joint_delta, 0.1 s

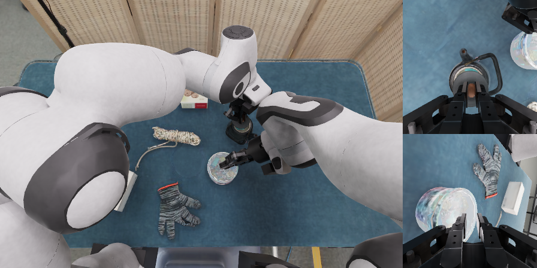R joints 3 8 5 -147 58 123 74, 344 -57 94, -28 69 -67, -25 62 74, 17. L joints -5 29 -27 -110 -3 132 60, 506 -92 111, -18 -19 -97, -74 67 1, 10. Camera 154 1 858, 35 4 -94, 12 -99 0

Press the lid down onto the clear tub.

R499525496509504509485501 L490516502500505518492490
